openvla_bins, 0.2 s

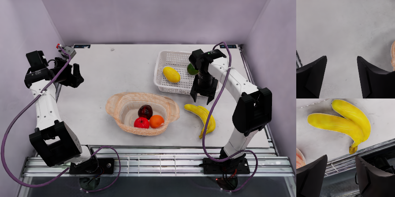R 250 7 910, 18 49 85, 92 22 -32, 52. L -325 -98 882, 35 -32 88, 91 34 -24, 59. Camera 933, -2 -52 -85

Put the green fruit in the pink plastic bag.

126 116 133 128 119 120 189 128 128 128 128 128 128 179
